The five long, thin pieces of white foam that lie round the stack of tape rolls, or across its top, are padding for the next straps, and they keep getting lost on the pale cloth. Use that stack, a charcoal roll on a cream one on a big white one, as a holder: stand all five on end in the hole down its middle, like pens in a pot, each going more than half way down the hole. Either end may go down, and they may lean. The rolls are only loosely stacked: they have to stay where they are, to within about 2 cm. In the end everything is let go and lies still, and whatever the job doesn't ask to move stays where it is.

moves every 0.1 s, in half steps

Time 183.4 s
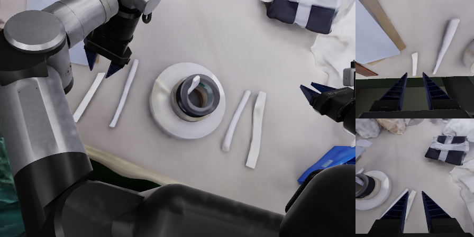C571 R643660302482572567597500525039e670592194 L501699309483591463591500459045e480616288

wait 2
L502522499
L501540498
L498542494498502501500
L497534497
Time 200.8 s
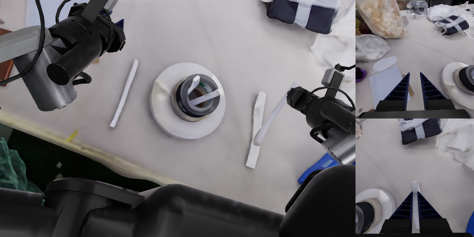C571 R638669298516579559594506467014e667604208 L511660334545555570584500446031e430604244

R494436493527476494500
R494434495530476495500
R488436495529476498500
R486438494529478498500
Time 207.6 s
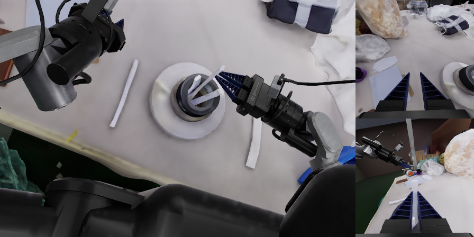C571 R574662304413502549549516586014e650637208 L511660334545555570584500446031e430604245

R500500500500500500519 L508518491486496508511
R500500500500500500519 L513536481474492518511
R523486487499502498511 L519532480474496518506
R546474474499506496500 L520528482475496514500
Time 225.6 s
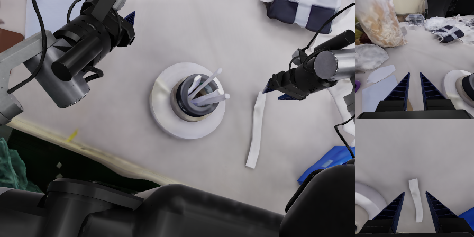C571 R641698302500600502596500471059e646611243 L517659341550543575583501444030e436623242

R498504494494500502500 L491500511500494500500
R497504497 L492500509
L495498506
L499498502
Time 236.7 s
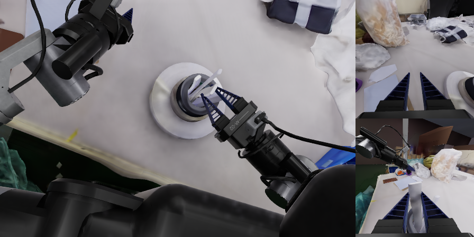C571 R562651291432509573572490569032e651637186 L516659342548543576584501446030e437624242

R502500501500500500518
R502500501500500500518
R500500500499500498511
hold
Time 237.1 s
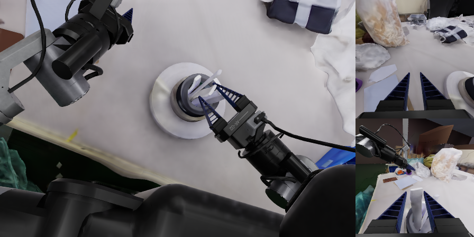C571 R562652291432509573572490569048e651637186 L516659342548543576584501446030e437624242

hold
hold
hold
R523486487498502499500
R546474472496504499500
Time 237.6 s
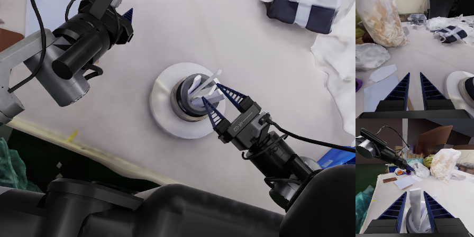C571 R565649289433510573573490568048e653634184 L516659342548543576584501446030e437624242

R554470463493504498500
R531482476495502497500
R537488499491508497500
R558490514484514494500
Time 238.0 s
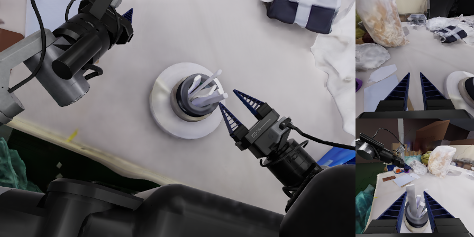C571 R575646286436516575576494565048e658626179 L516659342548543576584501446030e437624242

R570482519483514492500
R545486512488508495500
R544492514490510495500
R557494523486512494500
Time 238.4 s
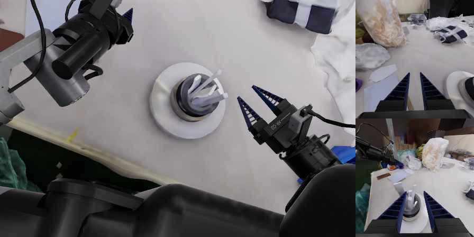C571 R586644290444527578581498559048e661620179 L516659342548543576584501446030e437624242

R562492526485512492500e527454519
R545492520489510493500
R536502516490508495500
R533508513490508495500
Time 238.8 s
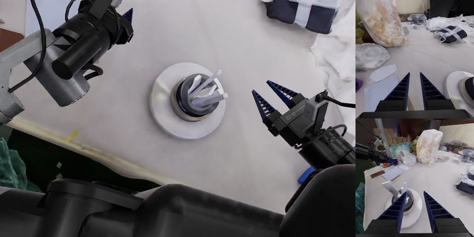C571 R595643294450536579585499553048e664614182 L516659342548543576584501446030e437624242

R531510514491508497500
R524508512493506498500
R521506508495504497500
R517506508495504497500
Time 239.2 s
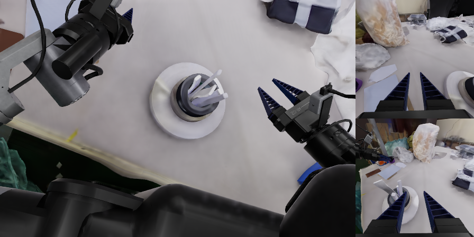C571 R600645296454540579587500550048e665613184 L516659342548543576584501446030e437624242

R514506506495504497500
R514504506495504497500
R514504506
R512504507498502499500
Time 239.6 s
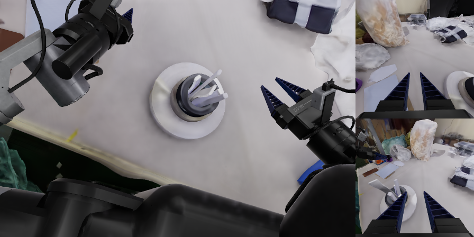C571 R602646297456543579588501548048e666612185 L516659342548543576584501446030e437624242

R507504504
hold
hold
hold
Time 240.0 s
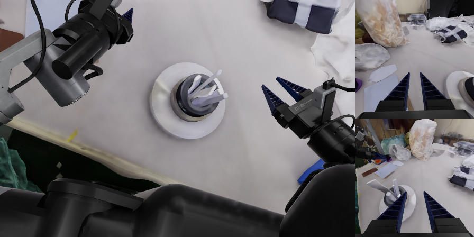C571 R603646297457543579588501548048e666612185 L516659342548543576584501446030e437624242

hold
hold
hold
hold
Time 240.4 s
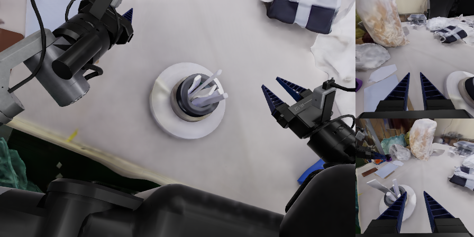C571 R603646297457543579588501548048e666612185 L516659342548543576584501446030e437624242

hold
hold
hold
hold
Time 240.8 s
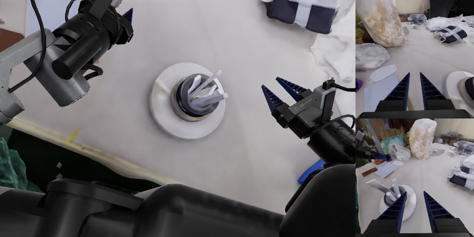C571 R603646297457543579588501548048e666612185 L516659342548543576584501446030e437624242

hold
hold
hold
hold
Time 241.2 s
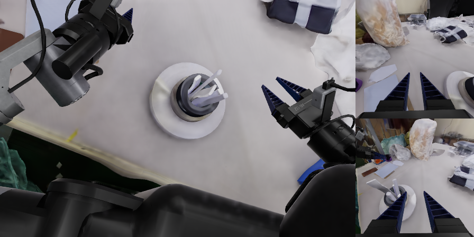C571 R603646297457543579588501548048e666612185 L516659342548543576584501446030e437624242

done
